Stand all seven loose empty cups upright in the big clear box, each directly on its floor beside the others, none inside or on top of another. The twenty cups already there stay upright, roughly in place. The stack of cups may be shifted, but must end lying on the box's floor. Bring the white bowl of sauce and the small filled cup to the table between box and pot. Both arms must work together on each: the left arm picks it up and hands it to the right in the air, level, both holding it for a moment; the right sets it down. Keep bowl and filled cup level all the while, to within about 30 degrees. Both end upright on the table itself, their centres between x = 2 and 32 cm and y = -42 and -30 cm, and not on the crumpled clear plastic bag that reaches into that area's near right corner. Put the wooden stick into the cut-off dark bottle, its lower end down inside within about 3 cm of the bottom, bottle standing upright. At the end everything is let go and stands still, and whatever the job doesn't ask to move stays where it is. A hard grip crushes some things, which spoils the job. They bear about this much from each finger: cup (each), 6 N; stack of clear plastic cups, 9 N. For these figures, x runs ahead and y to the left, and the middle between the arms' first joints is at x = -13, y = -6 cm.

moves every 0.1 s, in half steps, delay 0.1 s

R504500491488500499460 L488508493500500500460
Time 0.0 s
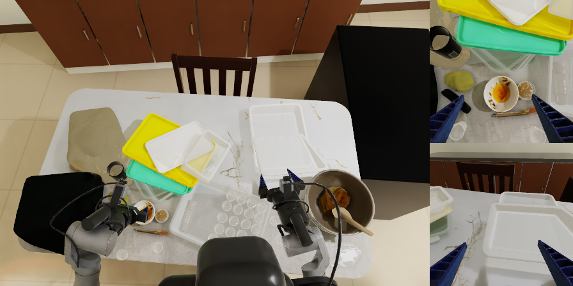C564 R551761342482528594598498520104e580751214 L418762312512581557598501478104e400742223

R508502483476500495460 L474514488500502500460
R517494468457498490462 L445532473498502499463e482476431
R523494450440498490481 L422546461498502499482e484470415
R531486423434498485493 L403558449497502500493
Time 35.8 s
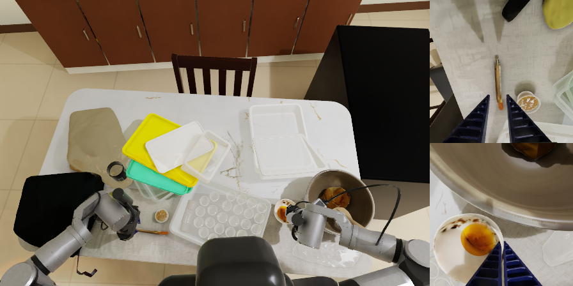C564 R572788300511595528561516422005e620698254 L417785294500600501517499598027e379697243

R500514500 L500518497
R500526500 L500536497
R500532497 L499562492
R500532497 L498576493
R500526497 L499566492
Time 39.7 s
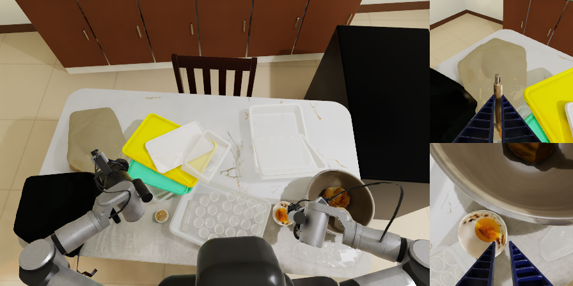C564 R572784300511595528561516423022e621694253 L386750355443538573579500561011e386700257

L470534527516498515490
L487566508508500506490
L498576496
L500566493e515550496
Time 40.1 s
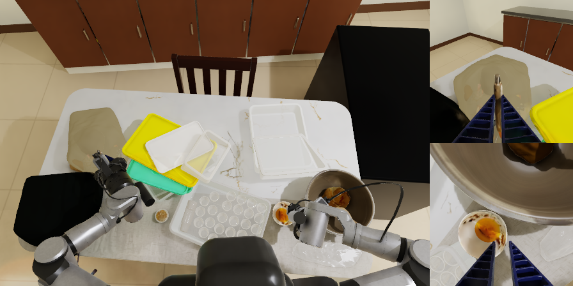C564 R572784300511595528561516423022e621694253 L382759358441527576579500562011e388709258

L501544496e512538494
L498530496
L499510502
L500504500
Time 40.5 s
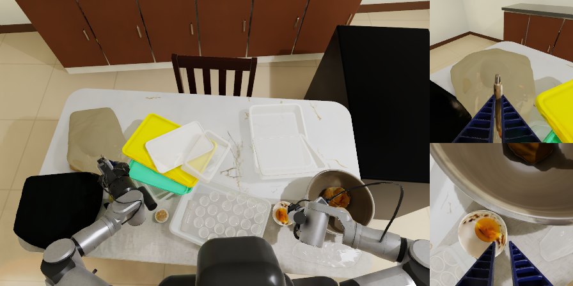C564 R572784300511595528561516423022e621694253 L382766358441527576579500562011e390714257

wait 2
L502504501
L502506501
L501508498
L501508498
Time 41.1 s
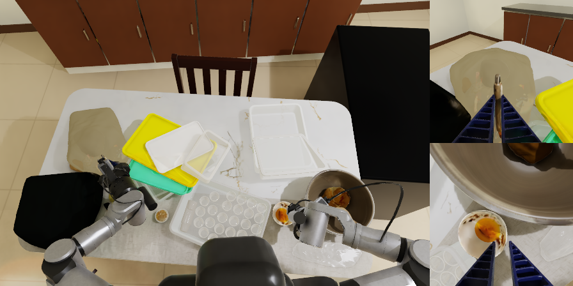C564 R572784300511595528561516423022e621694253 L382766358441527576579500562011e390715257

L500510500
L500508500
L501508498
L501508498
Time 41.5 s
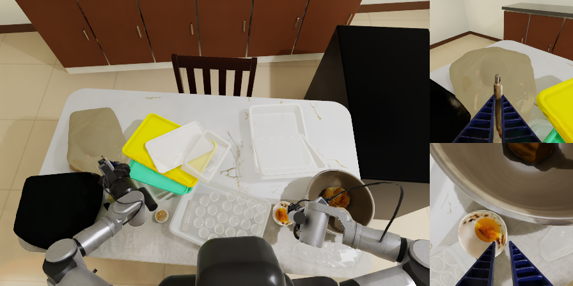C564 R572784300511595528561516423022e621694253 L382768358441527576579500562011e391716257

L500508500
L500508500
L501508498
L501510498
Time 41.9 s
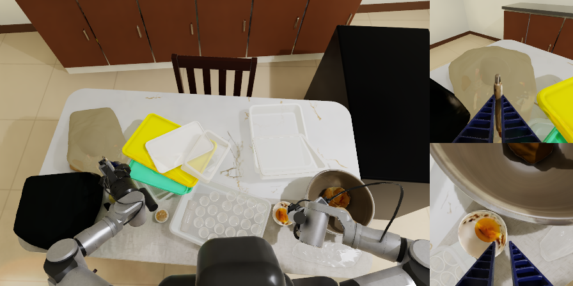C564 R572784300511595528561516423022e621694253 L382769357441527576579500562011e391716257

L502510501
L500508500
L500506500
L501508498
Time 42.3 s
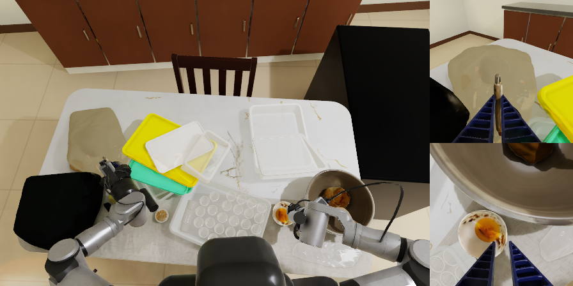C564 R572784300511595528561516423022e621694253 L382770358441527576579500562011e391717257

L501510498
L501510498
L500508500
L502508501
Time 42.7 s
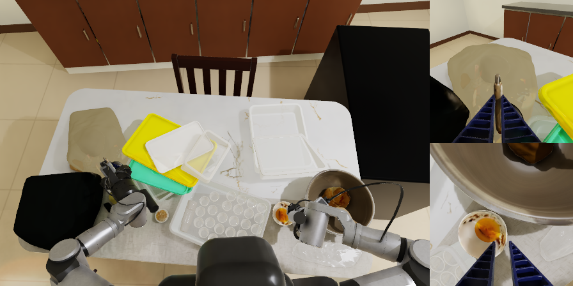C564 R572784300511595528561516423022e621694253 L382772357441527576579500562011e392718257

L500508500
L501508498
L501508498
L501508498
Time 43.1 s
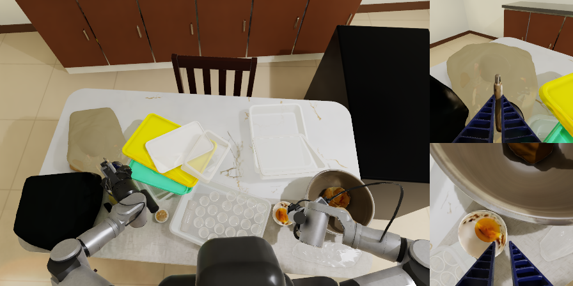C564 R572784300511595528561516423022e621694253 L382773357441527576579500562011e392719257

L500508500
L500510500
L501510498
L501508498
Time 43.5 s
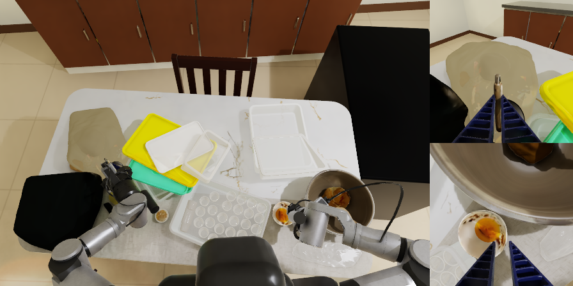C564 R572784300511595528561516423022e621694253 L382774357441527576579500562011e393719257

L502504501
hold
hold
hold
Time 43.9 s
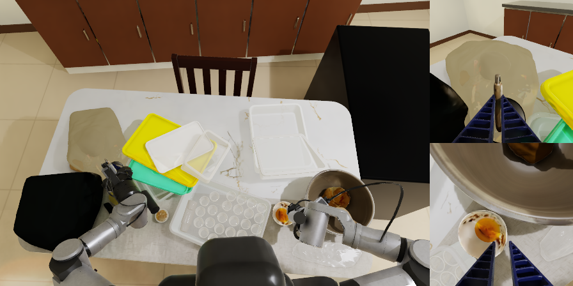C564 R572784300511595528561516423022e621694253 L382775357441527576579500562011e393720257

L501500498500500500530
L501500498500500500530
L500498500500500500522
L500498500
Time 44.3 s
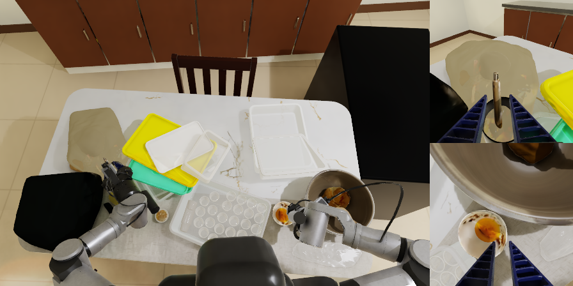C564 R572784300511595528561516423022e621694253 L382775357441527576579500562039e393720257

L512496487
L522492471
L540492450494496495500
L553490437489490492500
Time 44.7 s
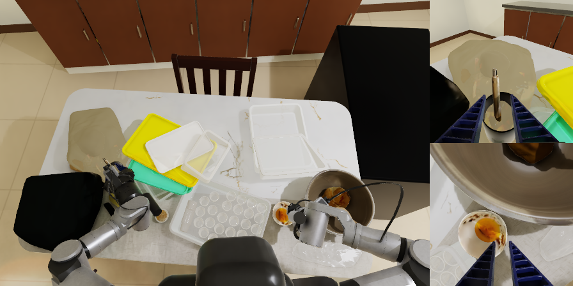C564 R572784300511595528561516423022e621694253 L386774351439529574577501563039e393720257

L558498443478478479500
L556508449470466467500
L555502464472462461530
L551506466471460458530
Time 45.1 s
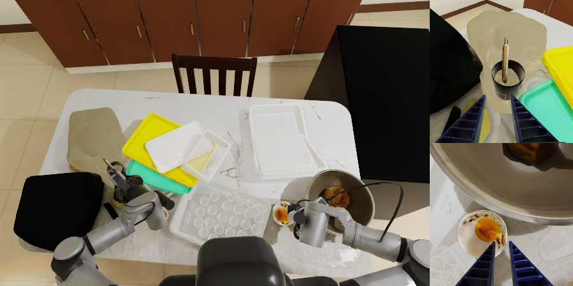C564 R572784300511595528561516423022e621694253 L398776338434556550561501579052e396720261

L545508466475458456516
L545508466479458454500
L542510464481458453500
L541510466485458451500
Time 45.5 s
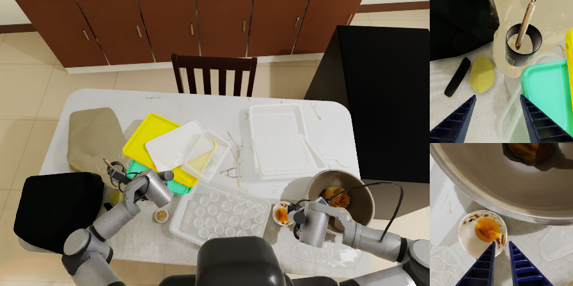C564 R572784300511595528561516423022e621694253 L407779331445581522538500592068e401721267

L538508466489456452500
L539510464490456450500
L540514463494458448500e467492470
L542514464500458447500e456490455
